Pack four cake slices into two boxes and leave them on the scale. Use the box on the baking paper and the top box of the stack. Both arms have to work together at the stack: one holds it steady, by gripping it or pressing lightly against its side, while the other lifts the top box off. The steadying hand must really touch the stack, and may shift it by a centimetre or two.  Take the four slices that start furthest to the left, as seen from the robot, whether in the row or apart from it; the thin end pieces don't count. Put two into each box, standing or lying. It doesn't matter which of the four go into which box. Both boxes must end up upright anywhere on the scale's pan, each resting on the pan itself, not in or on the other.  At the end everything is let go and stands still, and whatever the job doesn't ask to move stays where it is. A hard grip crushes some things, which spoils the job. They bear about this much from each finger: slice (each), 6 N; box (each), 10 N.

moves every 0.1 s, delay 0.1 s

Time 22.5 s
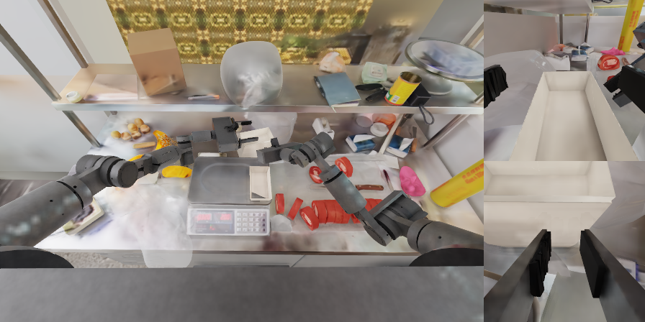C555 R533686399481570569596500527025e607659297 L516671414596511524524502403096e415628328 E500554

R501506503 L502502500498500507500
R501511506 L505504500496500513500
R501512507499501500500 L508508498497499511500
R500511507 L510507499498499508500
R499509507 L508508499499499506500
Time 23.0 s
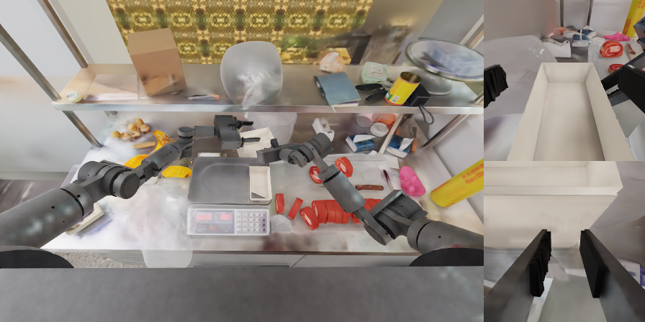C555 R533691402481570569597500526025e607659298 L519674413593529524525501403096e416632325 E500554

R499507506 L506507500499499504500
R498506506 L504507500
R498507506 L502506500
R499504503 L501506500501500499500
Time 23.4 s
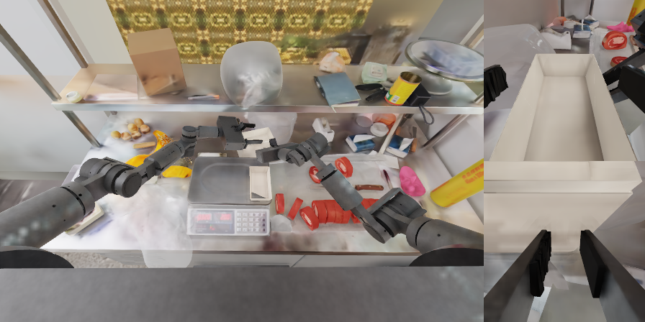C555 R533694404481570569597500526025e606658299 L521677413591532525526501403096e418630325 E500554

L500506501
L500503501
hold
hold
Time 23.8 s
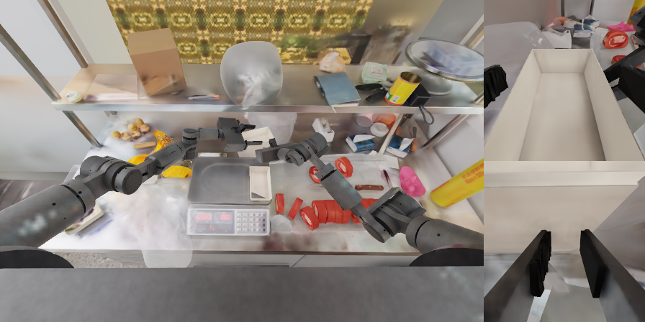C555 R533694405481570569597500526025e606658299 L521678414592531525526501403096e418629326 E500554

hold
R500500501 L501501500500499499500
R500500502 L501502501
L501503500500499500477
L501500500500499500477e500505496
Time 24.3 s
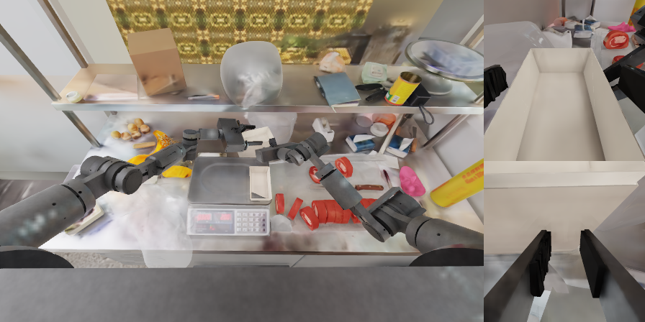C555 R533694405481570569597500526025e606658300 L521679414592531526527501404081e418629326 E500554

L500501499500500500492
hold
hold
hold
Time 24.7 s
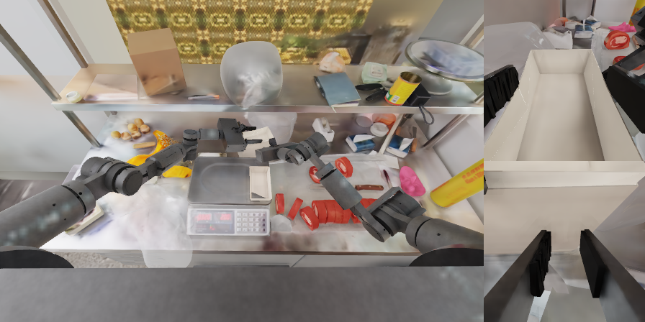C555 R533694405481570569597500526025e606658300 L521679414592531526527501404074e419629326 E500554

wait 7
L500502501
R500501500 L499504503499500500500
L499502502
R500501500
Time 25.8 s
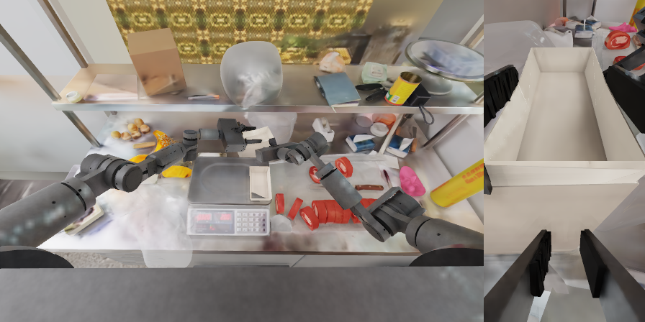C555 R533694405481570569597500526025e606658300 L521679414592531526527500404074e419627327 E500554

R499501501 L500499501
L500496501
R500500501 L500492501
R500501501 L499491501
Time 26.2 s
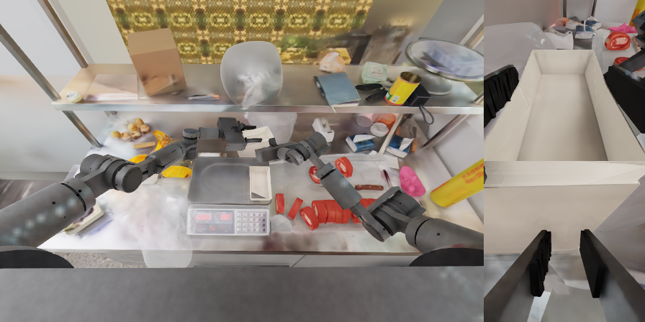C555 R533694405481570569597500526025e606658300 L521677415592531526527500404074e418628326 E500554

R499501502 L499488501
L500486501
L500487501
R500501501 L499488501
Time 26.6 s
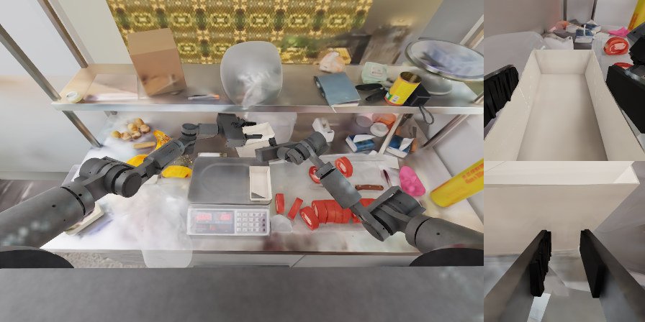C555 R533694406482570569597500526025e605658300 L521671415592531526527500404074e417631325 E500554

L499494501
hold
hold
hold
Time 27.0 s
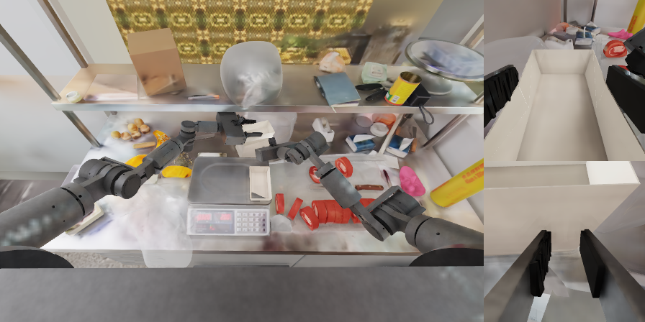C555 R532694406481570569597500526025e605658300 L521670416592531526527500404074e417632324 E500554

hold
R504487490
R507475481499501500500
R519468476493513500510
R531464473487523499510
R526465471487525500514 L486500492
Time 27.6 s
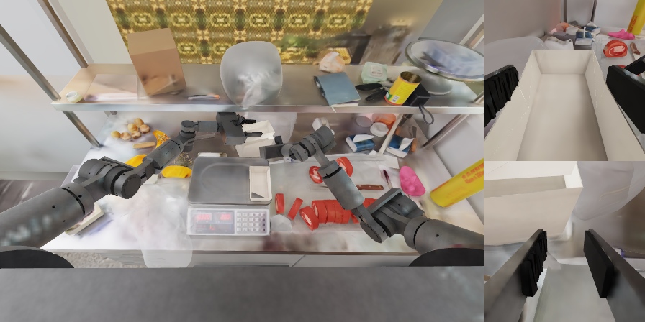C555 R542681395495578562600501507034e600656299 L521669416592531526527500404074e414635323 E500554

R521471468488526501511 L473499484
R514484465488530506514 L460503478
R507494464488534511512 L452501474
R502502461488535512515 L451502471
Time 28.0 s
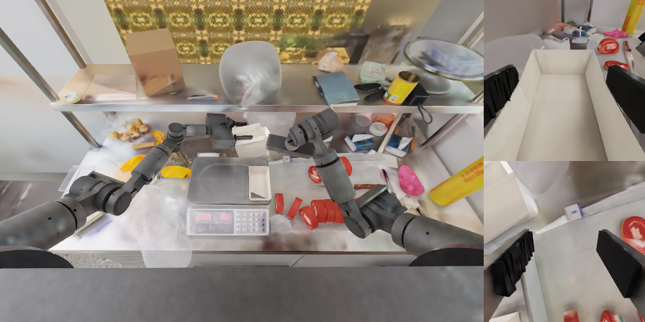C555 R550674379513590542591506459057e586651299 L505668407592530526527500404074e403647313 E500554

R499506459489536512512e469494481 L451503471e470530465
R499508456488535512515e474495480 L466503460500503500500e481525464
R498509456488535512512 L482502450499506500500
R499511459488536511514 L492505444499507501500
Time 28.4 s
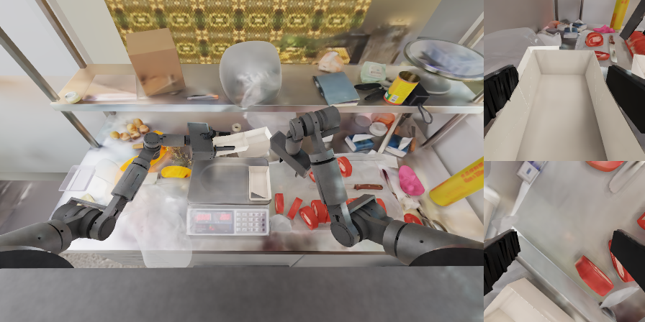C555 R550677360513598517553508415082e575649291 L490668389593531521522500402074e392659299 E500554

R499513460488535511512 L498504444500508500500
R499523464492530510505 L500504443500509500500e498513466
R500533467496525507500e508517466 L500504442500508500500e501512465
R500535474498519504500e513518471 L501503448500507500500
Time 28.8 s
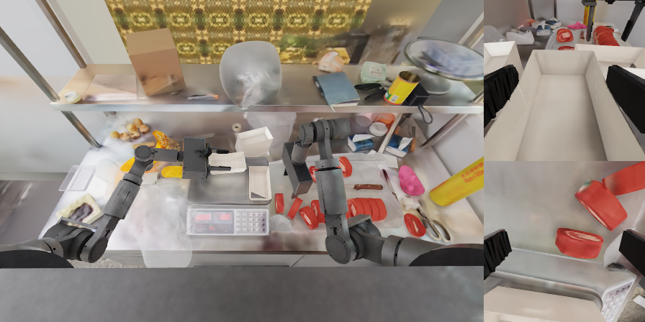C555 R549686344502600501506501400095e571650281 L489668364595531509509501400074e388665286 E500554

R501533483499514503500 L501505452500507500500
R501518490499508502500 L502510464499504500500
R501505496 L503516475
Re511506506 L503516486e506503481
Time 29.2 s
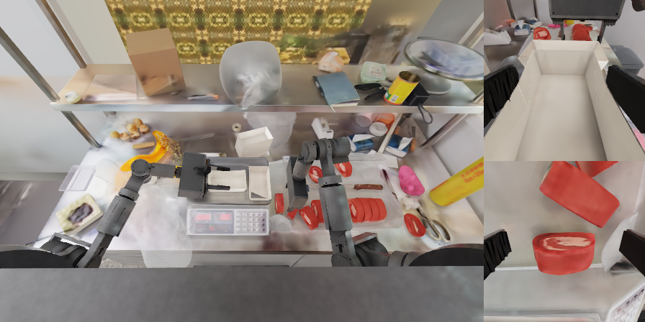C555 R549694339499600500494500400095e574654273 L490672348595531503503501400074e386668276 E500554

Re513507509 L501514494e507502488
R502501502 L501507498500500500522
L500503499500500500522
L500502500500500500505
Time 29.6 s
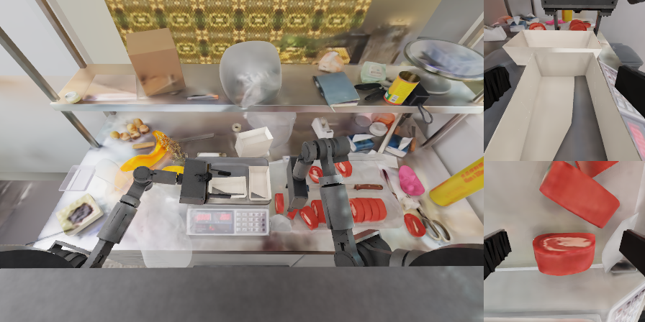C555 R549694340499600500493500400095e576655275 L490676346595531503503501400096e387668272 E500554

hold
hold
hold
hold
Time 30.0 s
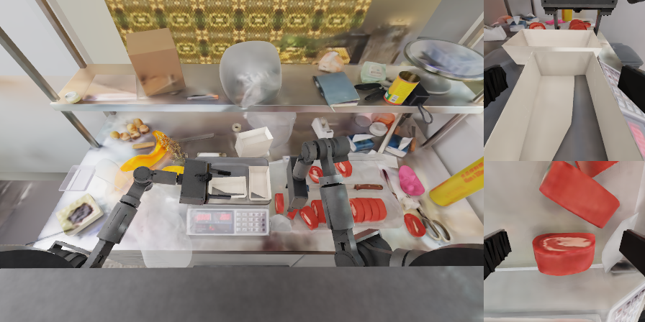C555 R549694339499600500494500400095e576655275 L490676346595531503503501400096e387668272 E500554

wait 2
R490507502500498500500 L498491500
R480514505500497500500 L496483501
R482517503 L486484507
R486518501500499500500 L476486511
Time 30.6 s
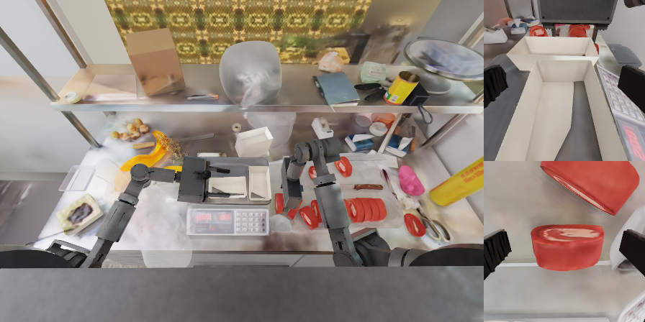C555 R543699341499600501496500400095e576655275 L487671347595531502502501400096e385668274 E500554

R493511500e508504505 L476489511
R499503500e511505508 L479491511
R502501501 L489495506e499500503
L498500502e504501498
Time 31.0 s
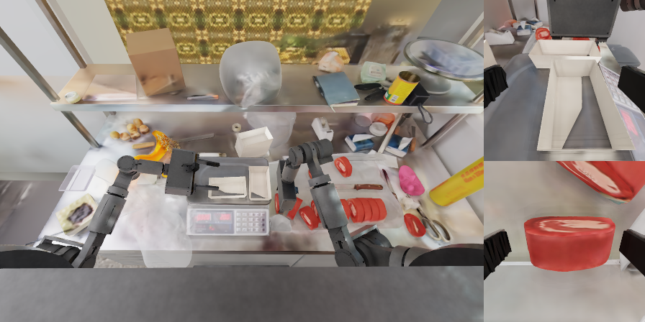C555 R541702341499600500497500400095e577656276 L479666351595531503503501400096e382668277 E500554

L500500500
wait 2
R500501501
R500502501
R500503500
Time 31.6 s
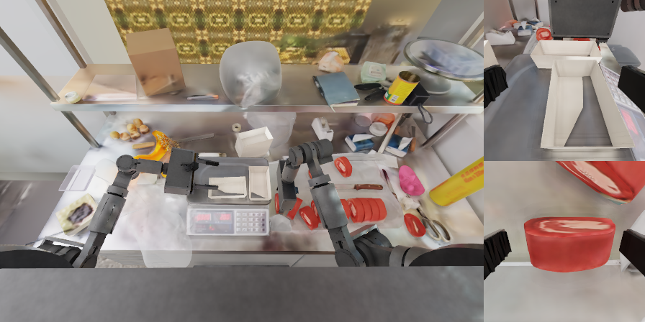C555 R541702341499600500497500400095e578656277 L479666351595531503503501400096e382668277 E500554

R500503501
R500503501e507503506
R500503501e509504507
R501503501
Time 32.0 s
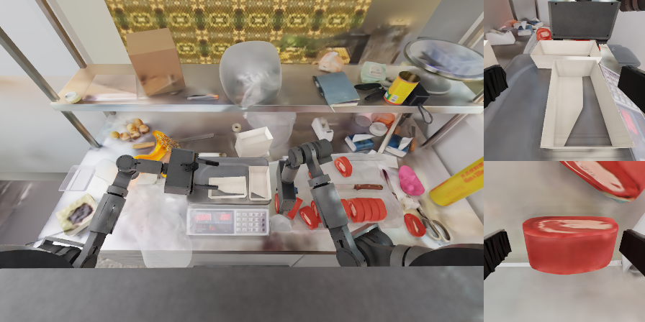C555 R541703341499600500497500400095e579656277 L479666351595531503503501400096e382668277 E500554

R500503500
R500503500
R500503500
R500503500
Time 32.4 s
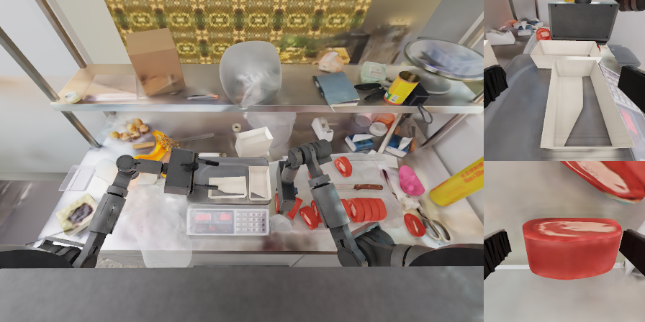C555 R541704342499600500497500400095e580657278 L479666351595531503503501400096e382668277 E500554

R500503500e506503505
R500503500e507503505
R501503502
R500503501
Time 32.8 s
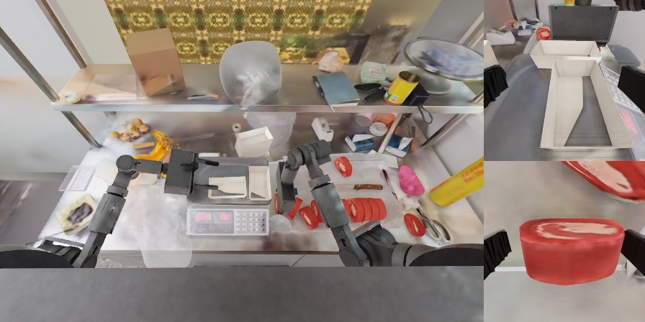C555 R541705342499600500497500400095e582657279 L479666351595531503503501400096e382668277 E500554

R500503500
R500503500
R500503500
R500503500
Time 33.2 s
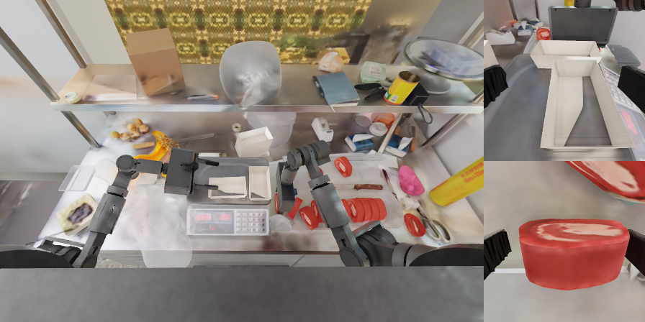C555 R541706342499600500497500400095e582658279 L479666351595531503503501400096e382668277 E500554

R500503500
R500503500e505502504
R500503500e506502504
R501503501
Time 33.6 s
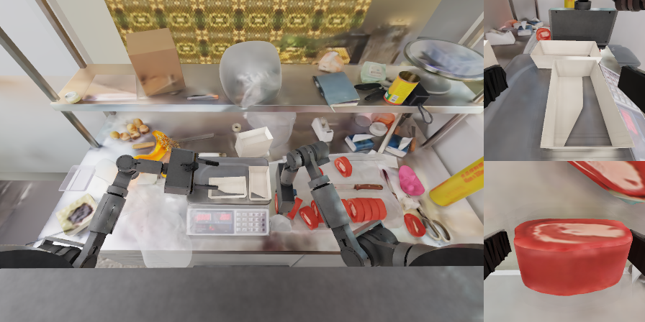C555 R541707341499600500497500400095e583658279 L479666351595531503503501400096e382668277 E500554

R500503500
R500503500
R500503500
R500503500
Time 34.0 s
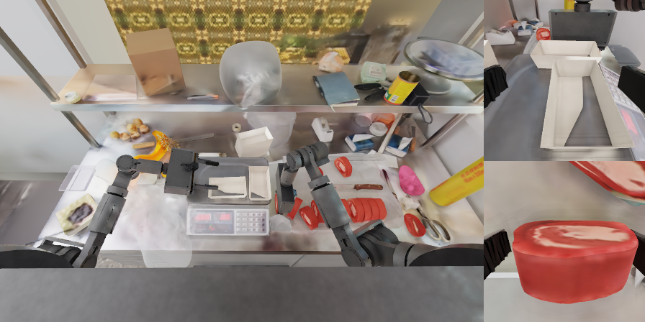C555 R541708342499600500497500400095e584658279 L479666351595531503503501400096e382668277 E500554

R500503500
hold
hold
hold
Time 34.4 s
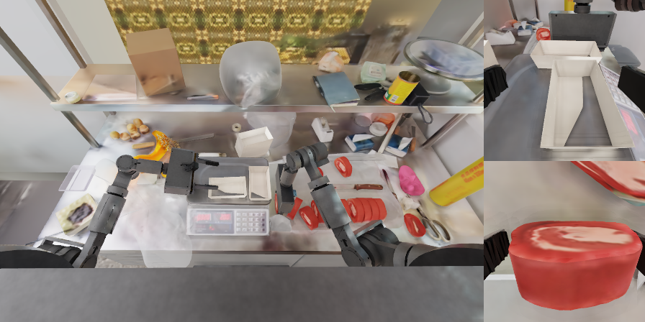C555 R541709342499600500497500400095e584658279 L479666351595531503503501400096e382668277 E500554

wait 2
R500501498500500499469 L488501505
R500501495500500499469 L477500510
R500501497500500500490 L466499515
L459499518
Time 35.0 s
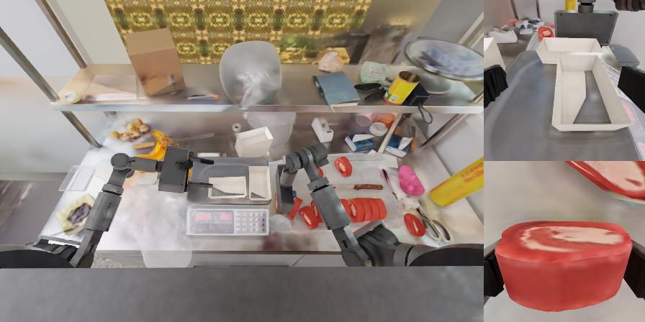C555 R541709340500600500497500400066e584659278 L470666355595531502502500400096e378667280 E500554

R500499500 L459499519
R500497500 L460499519500499500500e487497510
R501482500500498500500 L467500515e492497507
R501468501501495500500 L475499512
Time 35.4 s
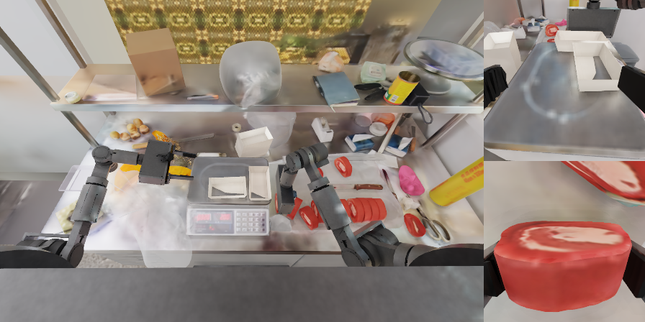C555 R542705340500600500498500400066e583658280 L453666362595531503503500400096e371666284 E500554

R501457502501494500500 L487500507
R502449501500493500500 L498500502
R500447504501493501500
R500448503501493501500
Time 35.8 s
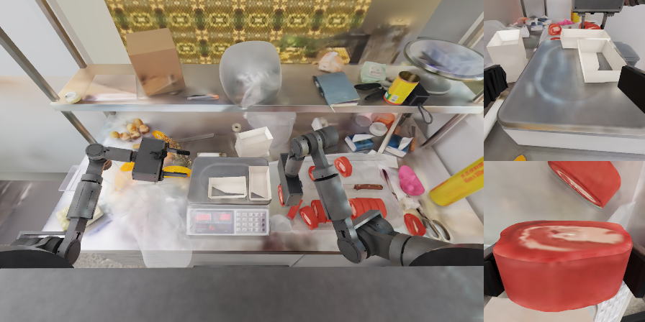C555 R543684340500600500508500400066e580653288 L450665364595531503503500400096e369665285 E500554

R491454505501489500500
R481461507501485500500
R469475508500474500500
R460487509500464500500
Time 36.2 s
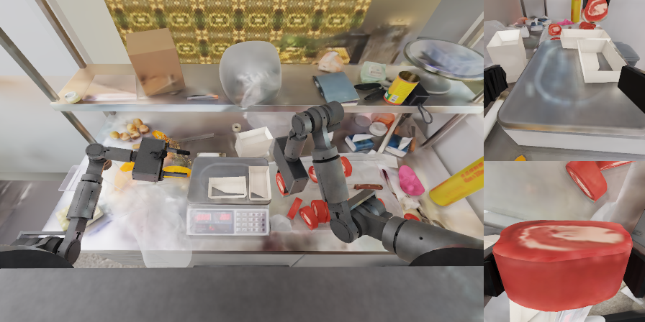C555 R535668342500600500535500406066e574645299 L450665364595531503503500400096e369665285 E500554

R455493509500463500500
R450498509500463500500
R449501509501463500500
R449502510500463500500
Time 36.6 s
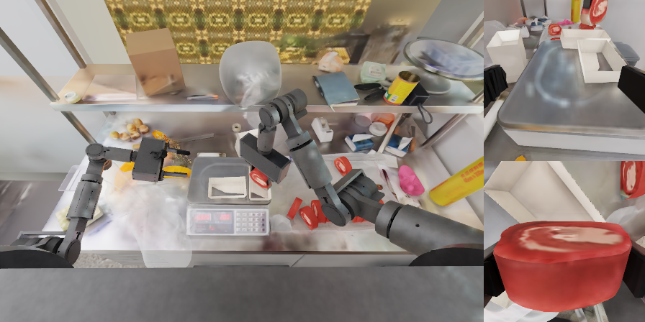C555 R513667346500600500582500442065e566633306 L450665364595531503503500400096e369665285 E500554

R451505508500463500500
R450505508501464500500
R459505507500470500500
R468503505500476500500
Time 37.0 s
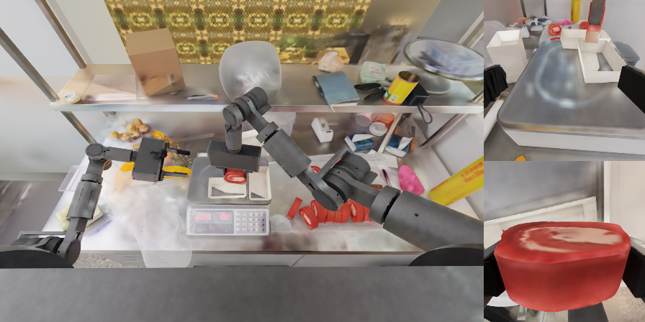C555 R492670350500600499600500493065e558620310 L450665364595531503503500400096e369665285 E500554

R484502503500488499500
R497499500
hold
hold
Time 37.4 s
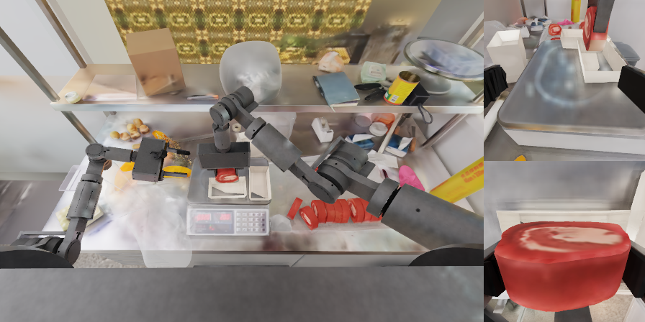C555 R488670351500600499600500503065e554615311 L450665364595531503503500400096e369665285 E500554

hold
R500511500
R499522501500500501500
R500522500
R501519499
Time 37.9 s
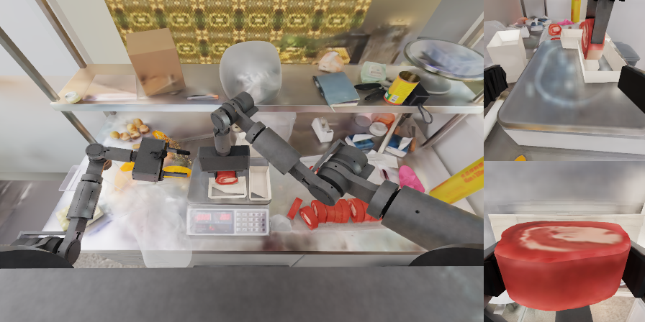C555 R488677351499600500600501503065e555616310 L450665364595531503503500400096e369665285 E500554

R500516500
R500513500
R501507500500500500531
R501503500500500500531
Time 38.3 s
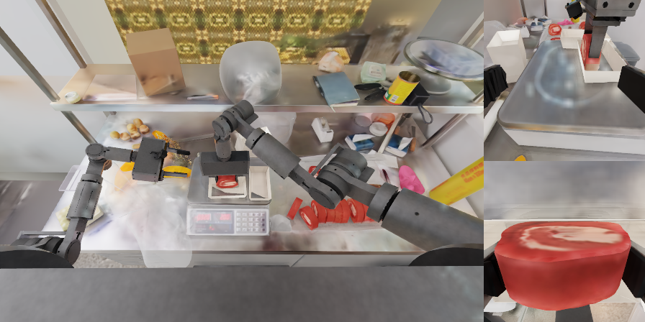C555 R488682351499600499600501503088e555618309 L450665364595531503503500400096e369665285 E500554

R500502500500500500507
hold
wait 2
R500485500
R500470500
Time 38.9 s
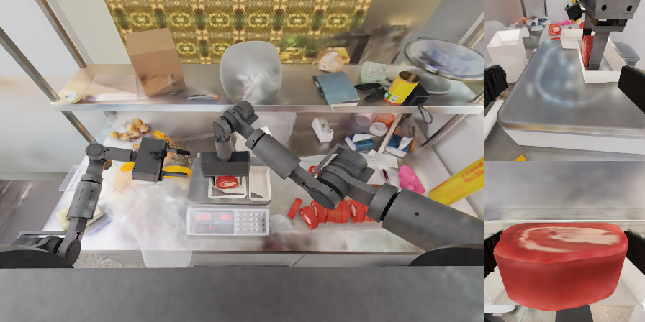C555 R488679351500600499600500503096e555618310 L450665364595531503503500400096e369665285 E500554

R507465500500498500500
R514465498500496500500
R533482496501490501500
R550498494500485501500
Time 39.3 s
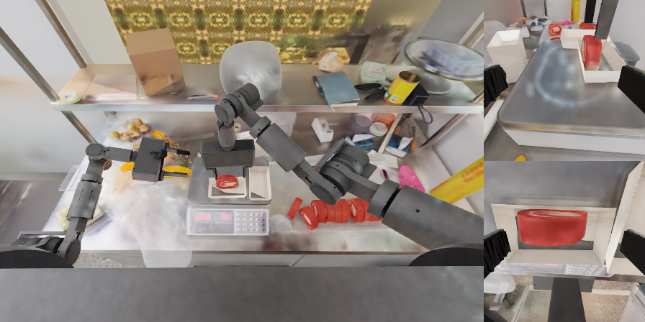C555 R496666349499600500599501513096e560621312 L450665364595531503504500400096e369665285 E500554

R555504493500486500500
R555503494500486500500
R555503494500485500500
R554502494501485500500
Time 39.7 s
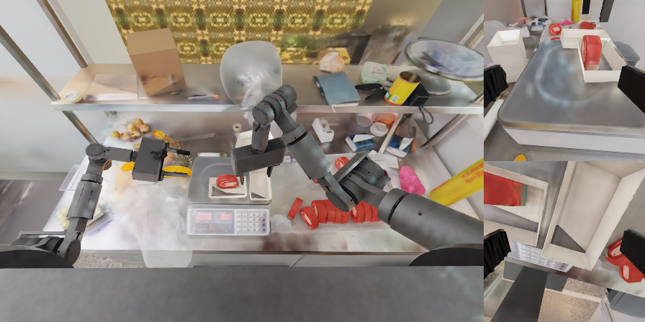C555 R520666346499600499593501536096e577636314 L450665364595531503503500400096e369665285 E500554

R555504493500485499500
R556506493500484499500
R547522493500481500500e544525493
R539537492500479500500e545527486
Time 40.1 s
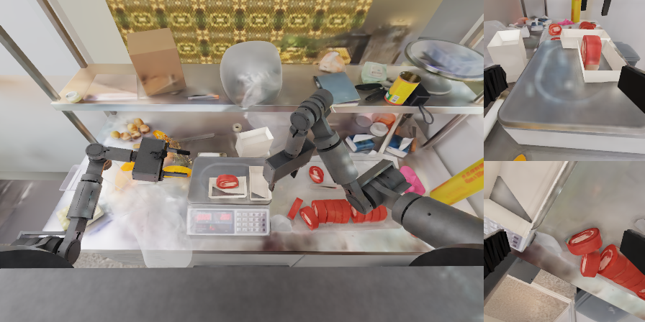C555 R543671342500600499580500560096e596646314 L450665364595531503503500400096e369665285 E500554

R526546491500479500500
R514551493500480499500
R509543493500485499500
R506533494500489499500
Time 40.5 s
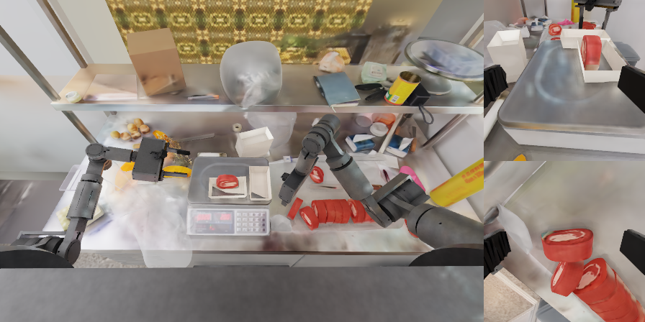C555 R550690339500600500559500581096e610654308 L450665364595531503503500400096e369665285 E500554

R503517497499494500500
R502504499
hold
hold
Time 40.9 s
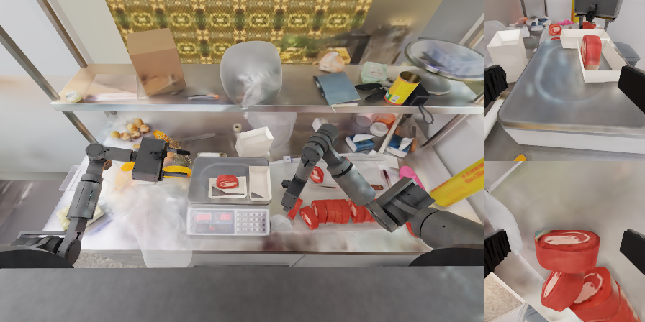C555 R551694338500600499555501584096e614656305 L450665364595531503503500400096e369665285 E500554

hold
R507508496
R515515492
R515518492500501499500
R512519493
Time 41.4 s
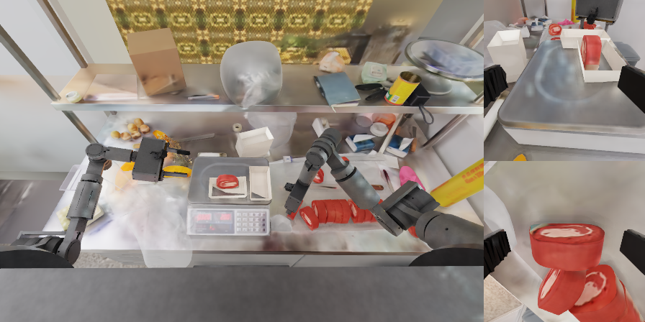C555 R556699336500600499555500584096e618658303 L450665364595531503503500400096e369665285 E500554

R506511496
R502503499
hold
hold
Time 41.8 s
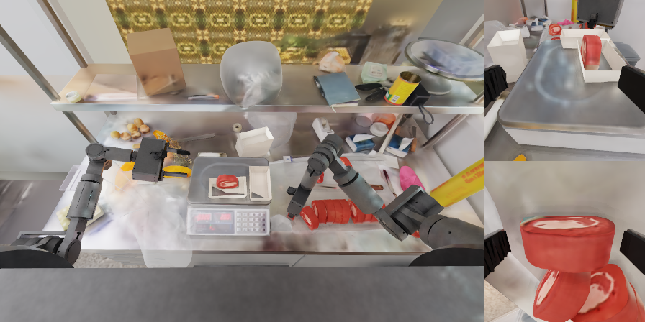C555 R557702335501600499555500583096e621660300 L450665364595531503503500400096e369665285 E500554

R500511500
R500522500
R502517499500500500469
R501510499500500500469
R500505500500500500491
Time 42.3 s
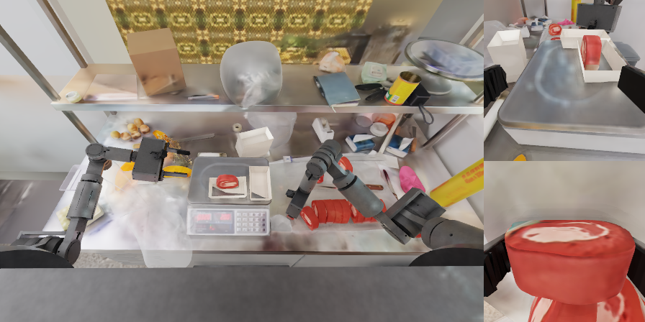C555 R557709335500600500555500583069e622661298 L450665364595531503503500400096e369665285 E500554

R501501500
R500498500
R500497500
R498483501
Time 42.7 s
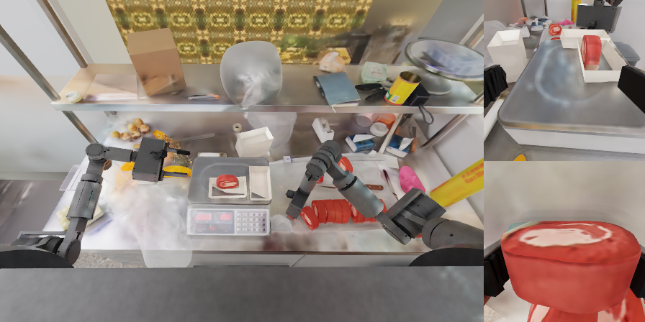C555 R558708335501600500555500583067e621660299 L450665364595531503503500400096e369665285 E500554

R496468502
R492458504
R491451505500501500500
R486447506500509501500
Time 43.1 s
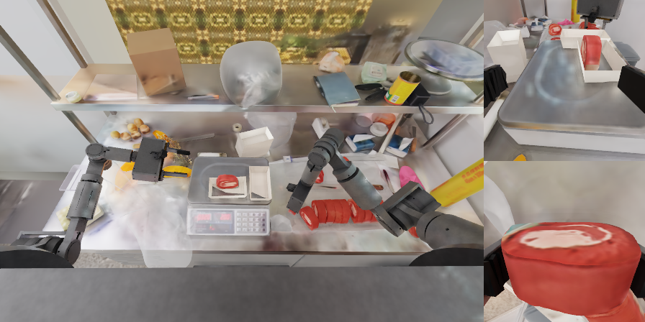C555 R556690336501600499556500583067e614656305 L450665364595531503503500400096e369665285 E500554

R482446506501517501500
R476448506501519501500
R471450505501519501500
R459465505500519500500
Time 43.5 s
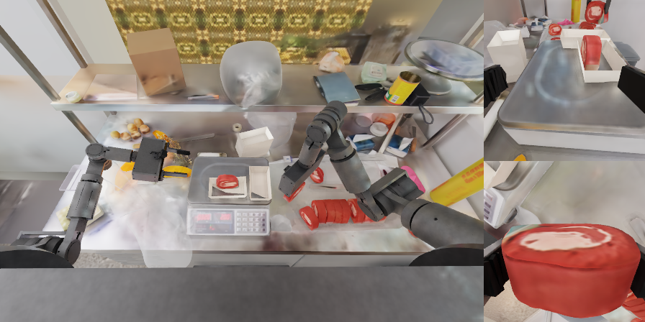C555 R546667338501600499577500564067e597647312 L450665364595531503503500400096e369665285 E500554

R447478505500519501500
R444490503500518501500
R442499502500517500500
R441501501500517500500
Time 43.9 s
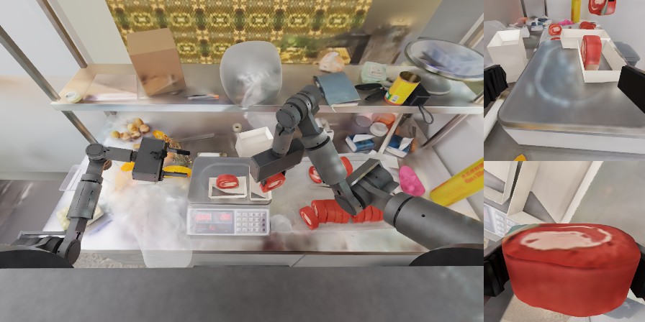C555 R522662341500600499592500538067e576636312 L450665364595531503503500400096e369665285 E500554

R443501501500517500500
R443500502500517500500
R444500501499516500500
R454499501500512501500
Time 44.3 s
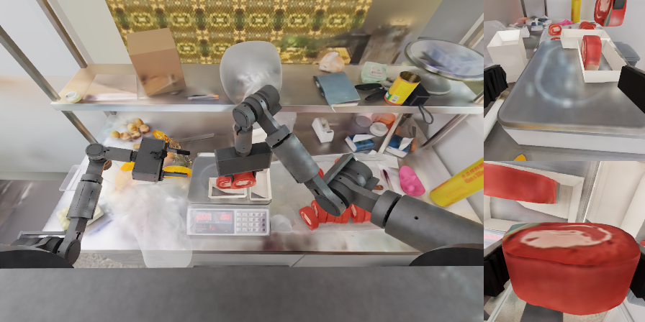C555 R497663342500600499599500512067e560625308 L450665364595531503503500400096e369665285 E500554

R466499500500510500500
R483500500500505500500
R496499499
hold
